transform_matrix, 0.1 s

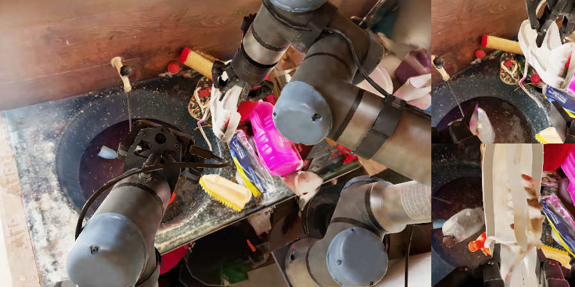R 422 -186 434, 10 4 -99, -61 -79 -10, 34. L 348 -13 466, 63 -54 -56, -65 -76 0, 77. Camera 105 131 982, 35 -37 -86, -42 -88 21
right matrix: 0.789 -0.605 0.104 0.422 -0.612 -0.790 0.044 -0.186 0.056 -0.099 -0.994 0.434; gripper: 0.034
left matrix: 0.424 -0.653 0.627 0.348 -0.366 -0.757 -0.541 -0.013 0.829 0.000 -0.560 0.466; gripper: 0.077

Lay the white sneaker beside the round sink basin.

right matrix: 0.734 -0.672 0.096 0.430 -0.678 -0.733 0.053 -0.123 0.035 -0.104 -0.994 0.432; gripper: 0.000
left matrix: 0.424 -0.653 0.627 0.348 -0.366 -0.757 -0.541 -0.013 0.828 0.000 -0.560 0.466; gripper: 0.078
